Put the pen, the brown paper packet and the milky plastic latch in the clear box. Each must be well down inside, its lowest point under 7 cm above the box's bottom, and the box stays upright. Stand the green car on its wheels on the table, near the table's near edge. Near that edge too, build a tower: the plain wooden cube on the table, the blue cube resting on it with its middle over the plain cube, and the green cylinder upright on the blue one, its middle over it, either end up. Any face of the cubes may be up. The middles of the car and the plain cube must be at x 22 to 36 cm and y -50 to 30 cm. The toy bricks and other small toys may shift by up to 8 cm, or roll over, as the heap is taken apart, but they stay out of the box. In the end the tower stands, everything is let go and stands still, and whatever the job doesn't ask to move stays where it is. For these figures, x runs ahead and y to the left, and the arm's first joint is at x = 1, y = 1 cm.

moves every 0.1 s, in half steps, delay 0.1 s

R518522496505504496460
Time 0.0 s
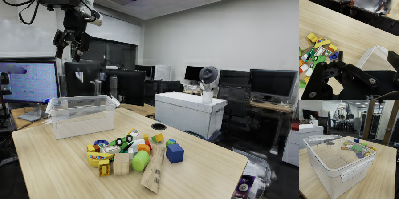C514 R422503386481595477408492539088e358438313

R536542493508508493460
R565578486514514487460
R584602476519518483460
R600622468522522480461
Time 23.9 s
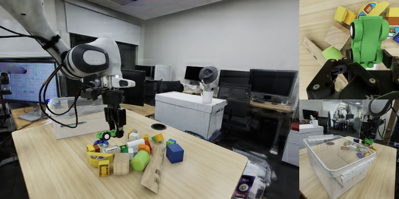C514 R466570370509599489440514579064e375442326

R367522376542498528490
R381544393539500524490
R411568430530500516490
R436584458519500511490
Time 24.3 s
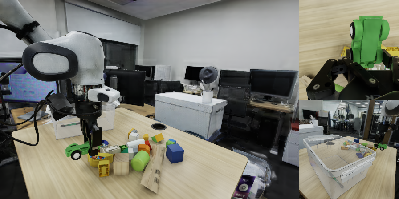C514 R450577350494600508439490579064e368439314

R462580486511500504490
R479576500505502503490
R492566507
R499558506
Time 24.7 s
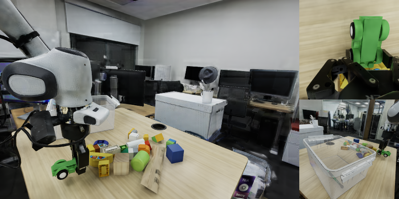C514 R446586349492599511439487578064e370439316

R502540505
R503524504
R504510505
R505502507
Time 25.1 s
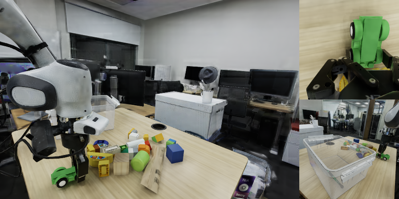C514 R445590348492599510439487578064e374440320

R503502506
R503502506
R504502505
R504502505
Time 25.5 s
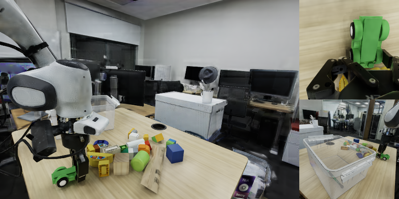C514 R446590349492599511439487578064e374441320

R504502502
hold
hold
hold
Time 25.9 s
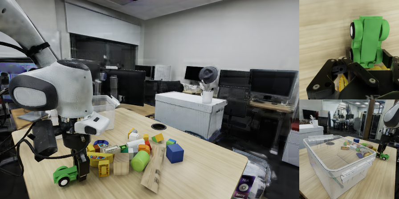C514 R446590349492599511440486579064e375441320

hold
R498502499500500500516
R498502499500500500516
R498502499500500500516
R498500499500500500510
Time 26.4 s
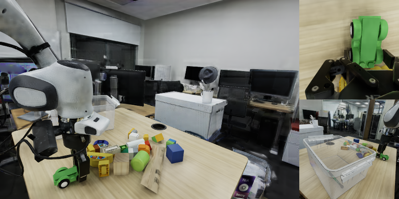C514 R446591349492599511440486579079e375441320

R500468500
R501438503
R510392515
R515352527500502500500
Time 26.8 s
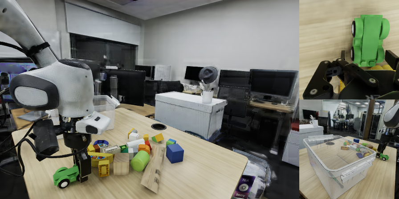C514 R448586351493599510438488578080e372440318

R546364562499504497500
R572392590496506495500
R591438612489506496500
R603476628483506498500
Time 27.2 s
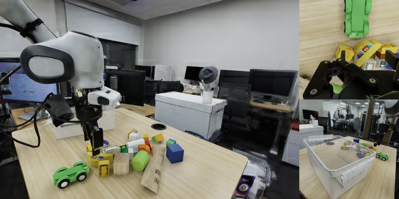C514 R457569361497599512439488578080e370440317

R613504631480506498500
R618518629479506500500
R613522615479506500500
R604518601482508499500
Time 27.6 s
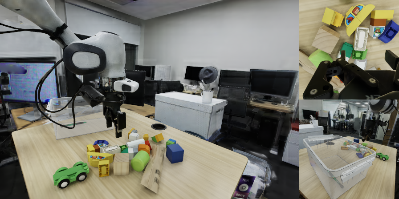C514 R472569381500600507440494580080e379444329

R585512579486508501500
R567506560488506500500
R542500535490506501500
R524496515492506502500
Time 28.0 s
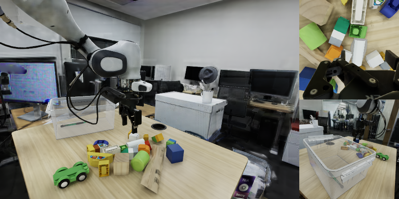C514 R483572392501600503441499580080e388451340

R508492502494504503500
R500490496494504503500
R497490494494504503500
R495490493494504503500
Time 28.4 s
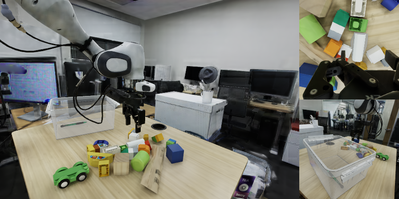C514 R484572393501600502441499581080e390452342

R497492494
R497494496
R499496497
hold
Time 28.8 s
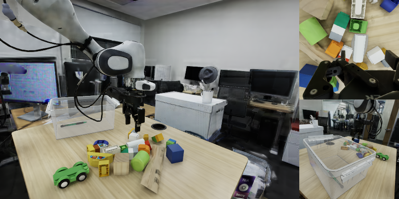C514 R484571393500600499442501582080e390452342

hold
hold
hold
hold
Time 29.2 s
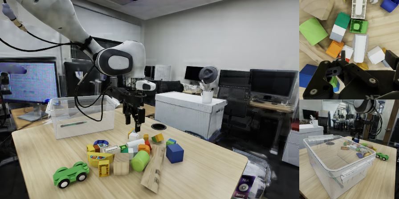C514 R484571393500600499442501582080e390452342

R495516497503504499470
R491532495501508498470
R489548491501510498474
R490562492503512499483
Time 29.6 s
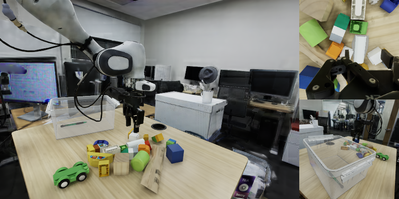C514 R483572392499600499444501583057e391453342

R493570496504510497493
R496572498504508497500
R499570502504506497500
R501568503504504497500
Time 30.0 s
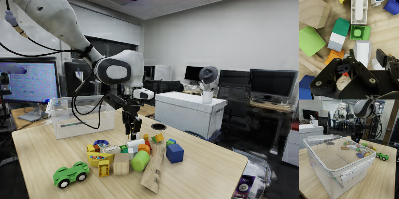C514 R482582391499600497447502585050e393455345

R502560505505502498500
R502554505506502497500
R503544504506502497500
R504538502506502497500
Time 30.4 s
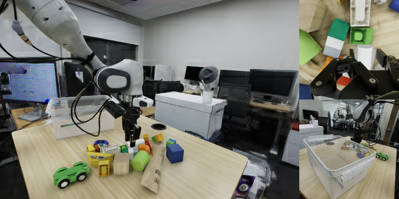C514 R482589391499600497448502585050e395458347

R502526501506500497500
R502518501506500497500
R501512503505500498500
R501508503
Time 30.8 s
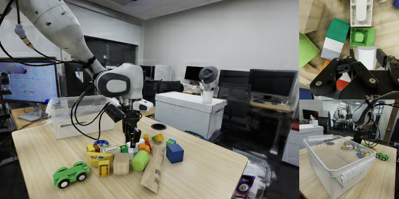C514 R482591391499600497448502586050e396459347

R501508503
R501508503
R502508501
R501506498
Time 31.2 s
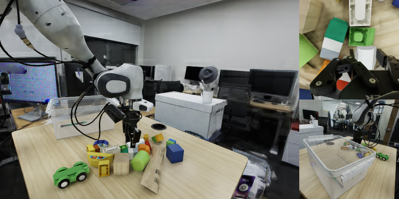C514 R482591392499600499449500586050e396459348

R499504497
hold
hold
hold
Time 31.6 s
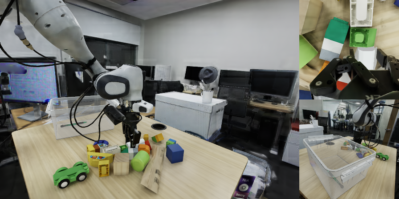C514 R482592391499600500448500586050e396459348

hold
R500498500500500500460
R500496500500500500460
R500496500500500500460
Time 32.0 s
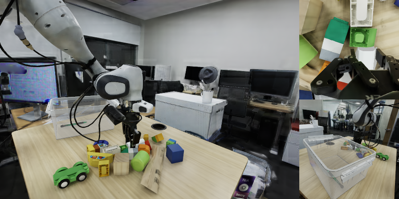C514 R482592391499600500448500586037e396459348

R500496500500500500463
R500496500500500500468
R500496500500500500468
R500470500500500500468
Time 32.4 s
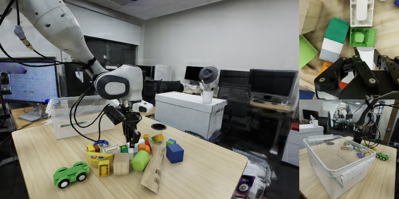C514 R483591392500600500448500586032e395458347

R500442500
R496394503
R489356503
R472330514
R457320524496500500490
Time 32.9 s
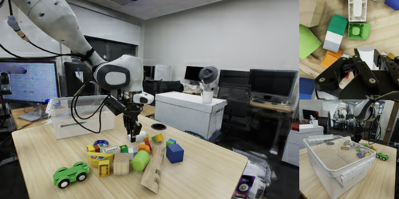C514 R483577393500600502447498585032e391453343

R431338546
R412358564493500501490
R394396581493502501490
R384426594493502501490
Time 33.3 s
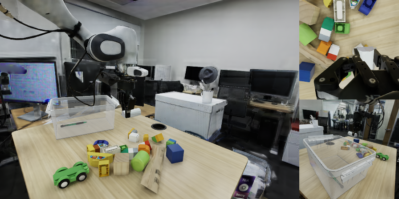C514 R472554403500600503446497584032e381447337

R378458602491502500490
R374478604491504500490
R374492604491504500490
R377496603491504500490
